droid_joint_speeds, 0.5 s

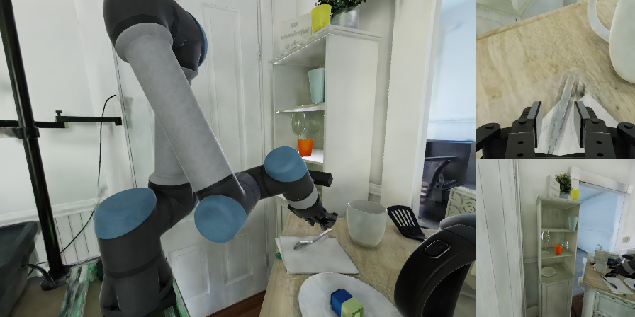R joints -232 -81 146 -174 -53 -58, 467 -135 135, 64 16 -75, 23 -97 -1, 27. Camera 7 -458 434, 51 84 -18, 85 -53 -4

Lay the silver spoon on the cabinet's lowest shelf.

[0.15, 0.22, 0.03, -0.51, -0.24, 0.49, 0.67]
